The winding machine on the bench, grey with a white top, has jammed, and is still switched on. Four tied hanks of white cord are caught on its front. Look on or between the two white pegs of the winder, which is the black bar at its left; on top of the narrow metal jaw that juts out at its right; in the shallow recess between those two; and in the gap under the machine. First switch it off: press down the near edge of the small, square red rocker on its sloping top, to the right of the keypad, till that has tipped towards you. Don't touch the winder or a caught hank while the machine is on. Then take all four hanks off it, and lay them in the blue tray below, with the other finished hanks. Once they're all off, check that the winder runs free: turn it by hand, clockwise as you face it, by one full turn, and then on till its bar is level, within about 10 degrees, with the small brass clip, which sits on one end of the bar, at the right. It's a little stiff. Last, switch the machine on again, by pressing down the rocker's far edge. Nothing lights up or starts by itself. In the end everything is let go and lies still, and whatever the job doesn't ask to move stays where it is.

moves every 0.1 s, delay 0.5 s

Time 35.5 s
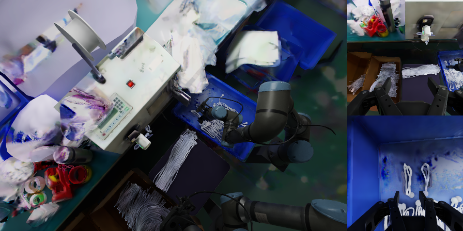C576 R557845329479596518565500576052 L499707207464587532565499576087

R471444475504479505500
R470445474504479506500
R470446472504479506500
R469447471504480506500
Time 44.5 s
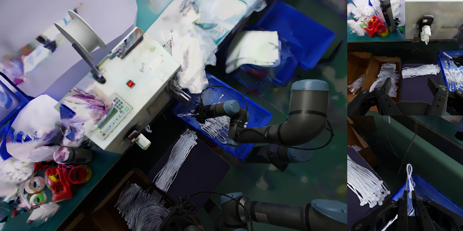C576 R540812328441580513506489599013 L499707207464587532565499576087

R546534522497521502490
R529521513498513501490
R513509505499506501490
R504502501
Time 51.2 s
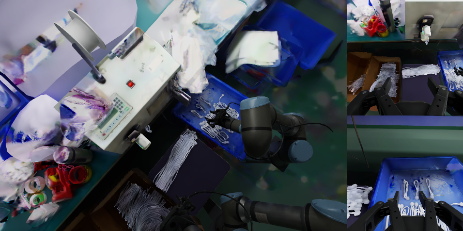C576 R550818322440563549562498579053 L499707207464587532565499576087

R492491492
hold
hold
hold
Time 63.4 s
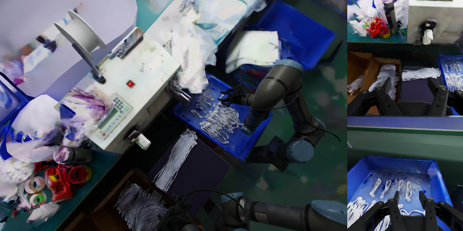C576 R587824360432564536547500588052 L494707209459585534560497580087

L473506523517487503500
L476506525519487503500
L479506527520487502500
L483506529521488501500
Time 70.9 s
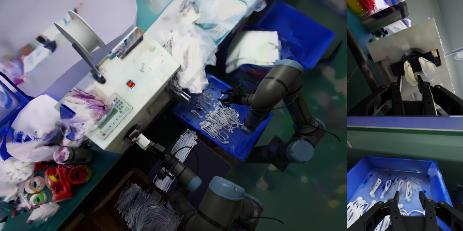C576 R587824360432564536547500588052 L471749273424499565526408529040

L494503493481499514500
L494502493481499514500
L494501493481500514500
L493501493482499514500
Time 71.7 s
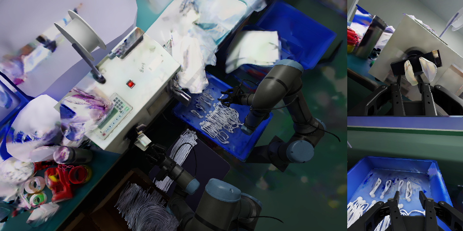C576 R587824360432564536547500588052 L467750269424499565555445563040

L494497493482499514500
L494497493482499514500
L494496493481499515500
L494495493482499515500
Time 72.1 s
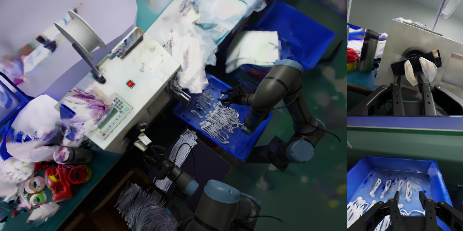C576 R587824360432564536547500588052 L466749268424499566563472572040

L495495494482499515500
L495494494482499514500
L495494495481499515500
L495493495482499515500
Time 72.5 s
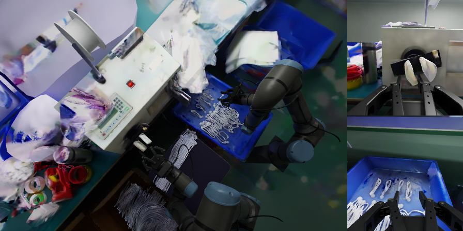C576 R587824360432564536547500588052 L465748266425500566566500575040

L496492495482499515500
L496492496482499515500
L497492496482499515500
L497491497482499516500
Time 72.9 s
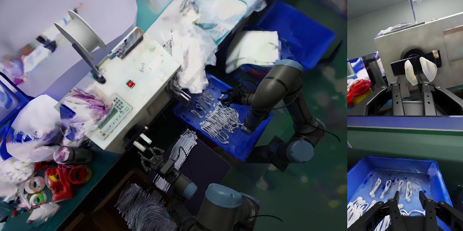C576 R587824360432564536547500588052 L463746265425500566562533571040

L497491497482499515500
L498490497482499515500
L498490498483499515500
L499490499482499516500
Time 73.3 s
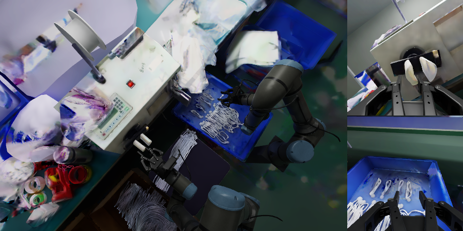C576 R587824360432564536547500588052 L463744264425501566555556562040

L499490500482499516500
L500490500482500516500
L500490501483500516500
L501490501482500516500
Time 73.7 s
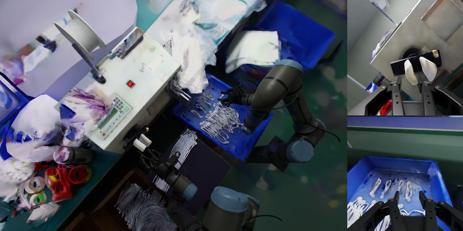C576 R587824360432564536547500588052 L463741264424501565542577547040

L501490502482499516500
L502490502482499516500
L502491503483500516500
L503491503483500516500
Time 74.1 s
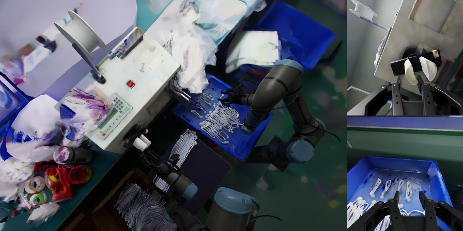C576 R587824360432564536547500588052 L463739264424501565525593528040

L502493502489500510500
L501494501495500505500
L500496500
L500496500
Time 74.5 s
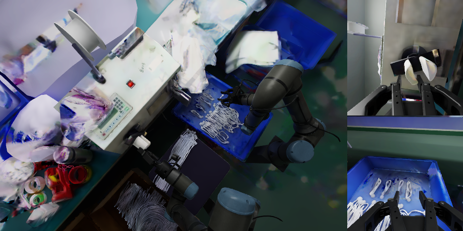C576 R587824360432564536547500588052 L464737265424501565506600506040

L500497500
L500497500
L500497500
L500497500
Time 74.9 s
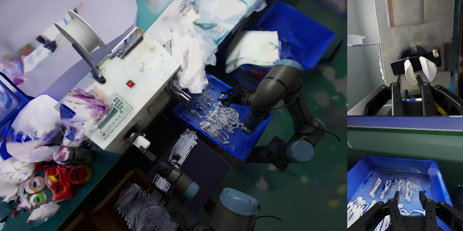C576 R587824360432564536547500588052 L464736266424501565496600494040

L500497500
L501496501494500506500
L502496503487499511500
L504496504482499515500
L504496504482499515500
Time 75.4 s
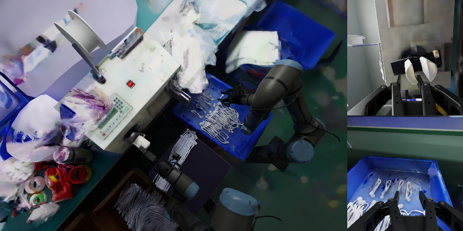C576 R587824360432564536547500588052 L464735266424501565495600494040

L504496505482500515500
L504497506482500515500
L505497506482500515500
L505498506482500515500
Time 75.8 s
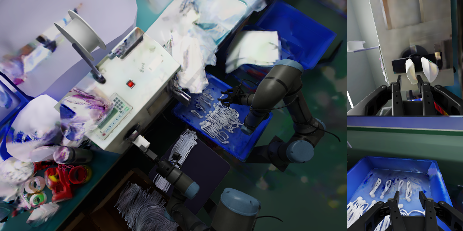C576 R587824360432564536547500588052 L465734266424500565487598485040

L505499506482500515500
L505500506482500515500
L505500506482500514500
L505501507482500514500
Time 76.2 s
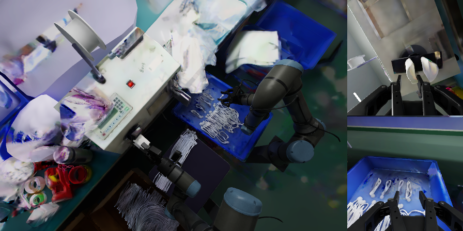C576 R587824360432564536547500588052 L466733268424500565467586461040

L506502507482500514500
L506502507482501515500
L506503507482501515500
L506504507482501515500
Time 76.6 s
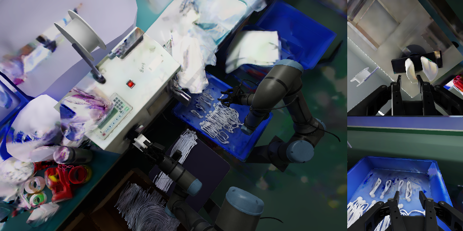C576 R587824360432564536547500588052 L468732270424500565452567444040

L506505508482500515500
L506506507482500515500
L506507507481500514500
L505508507481501514500
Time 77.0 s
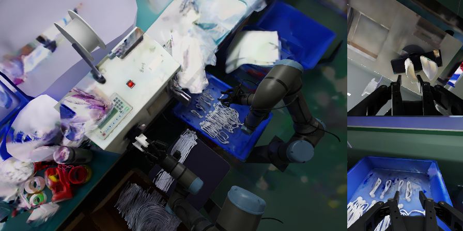C576 R587824360432564536547500588052 L470732272424500565442543431040

L505509507481501514500
L505509506482501514500
L505510506482501514500
L505511506482500514500
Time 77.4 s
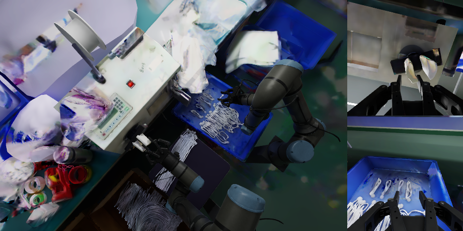C576 R587824360432564536547500588052 L471733273423499564437518425040

L504512506481500514500
L504512506481500513500
L504513505481501513500
L503513504481501513500
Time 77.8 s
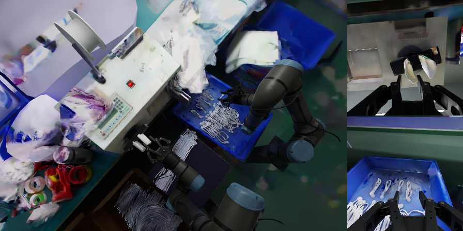C576 R587824360432564536547500588052 L472735275424499564436489424040

L503514503481501513500
L502515503481500513500
L502515502481500513500
L502516502481500513500
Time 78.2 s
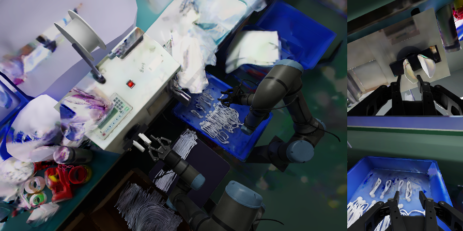C576 R587824360432564536547500588052 L473737276423498564443457430040

L501516501481500513500
L500516501481500513500
L499516500480500513500
L499516499480500513500
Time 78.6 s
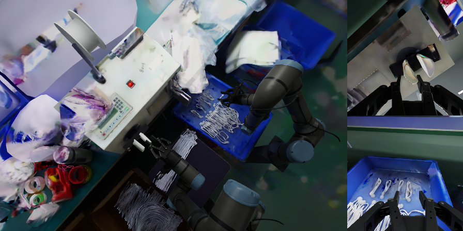C576 R587824360432564536547500588052 L474739277424498564453433442040

L499516498481500513500
L498516498481500513500
L497516497481500513500
L497515497480500513500
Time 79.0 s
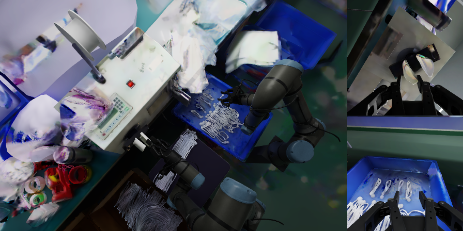C576 R587824360432564536547500588052 L474741277424497565466416457040

L496515496481499512500
L495515495481499512500
L495515494481499512500
L494515493481499513500
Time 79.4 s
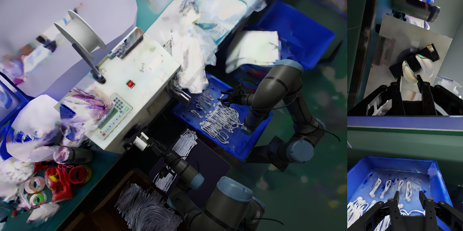C576 R587824360432564536547500588052 L474744277424497565484404477040

L493515493481499513500
L493514493481499513500
L493513492481499513500
L493512492481499513500
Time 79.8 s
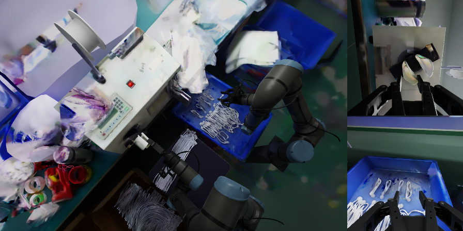C576 R587824360432564536547500588052 L473746276425498566503400500040

L492511491481499513500
L493510492481499513500
L492509491481498513500
L492508491481498513500
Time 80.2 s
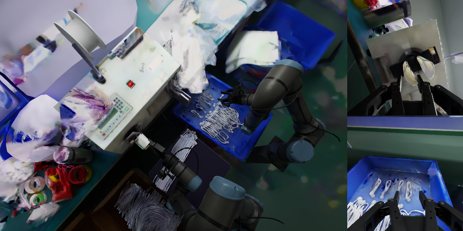C576 R587824360432564536547500588052 L471748274425498566522405522040

L492507491481499513500
L492506491482499513500
L494506494488499508500
L495505494489499507500
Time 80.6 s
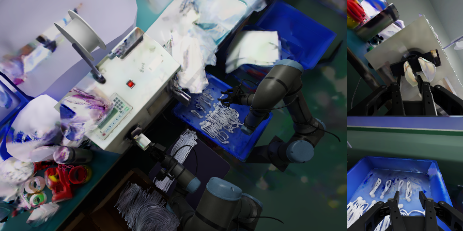C576 R587824360432564536547500588052 L469749272425498566539418542040

L495504494489499507500
L495504493487499508500
L495504494489499507500
L495503494489499507500
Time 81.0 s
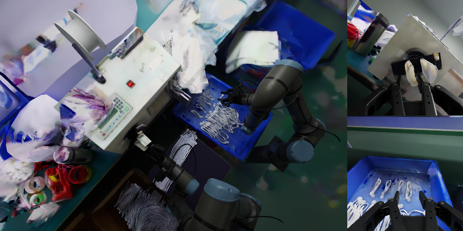C576 R587824360432564536547500588052 L467750269425498566553439559040

L495503494490499507500
L495503495491499505500
L495502494488499508500
L494501493484499511500
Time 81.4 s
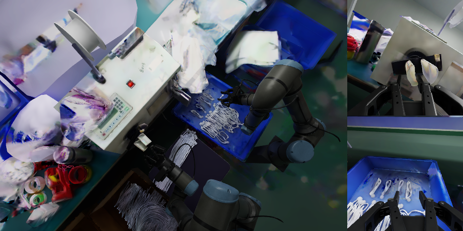C576 R587824360432564536547500588052 L466750268425498566558451565040

L493499492481499514500
L493499492482499513500
L495501494488499508500
L497503495495499503500
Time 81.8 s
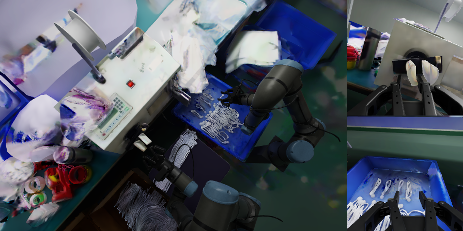C576 R587824360432564536547500588052 L465749267425499566562465570040

L498505497
L498505497
L498505498
L498505498
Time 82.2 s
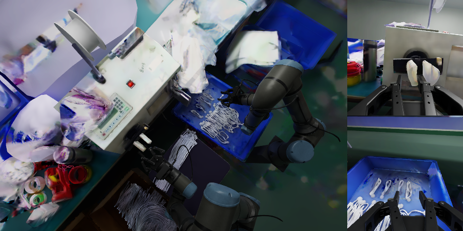C576 R587824360432564536547500588052 L464747265425499566566491575040

L498505498
L498505498
L499505500
L501505502
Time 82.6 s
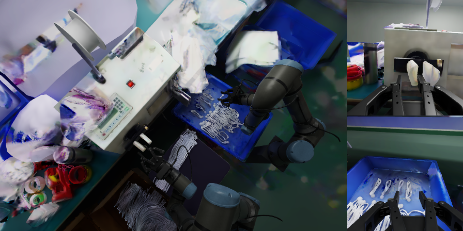C576 R587824360432564536547500588052 L464747265425498566566494575040

L513494491
L526482481
L533465473499500494500
L531457475498499489500
L523446487496499482500
L517442499494498479500
L508440516492498478500
L504442524490498478500
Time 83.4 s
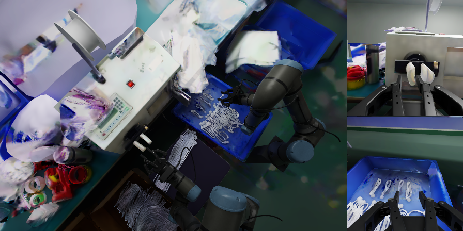C576 R587824360432564536547500588052 L469742261424499565565494576040

L498448536488499480500
L494454542487499481500
L490462549486500483500
L488467552485500484500
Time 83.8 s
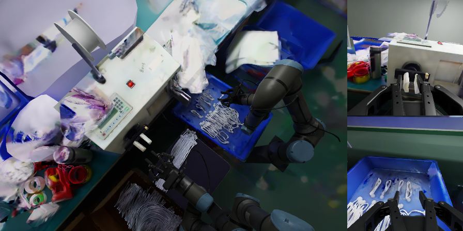C576 R587824360432564536547500588052 L477723257425518563562485577040

L487471554483501486500
L487471555483502488500
L491484534489502492500
L496497515495501496500
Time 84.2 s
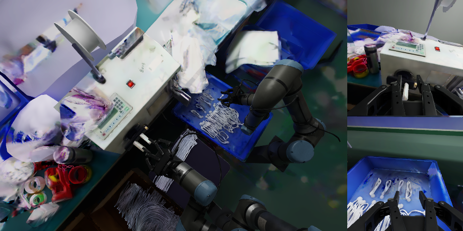C576 R587824360432564536547500588052 L475700272432547556556483581040

L500508499
L500506500
L500506500
L500506501
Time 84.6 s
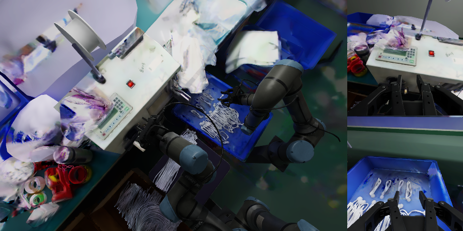C576 R587824360432564536547500588052 L471688290441566547556491583040

L500505500
L500503500
hold
hold
hold
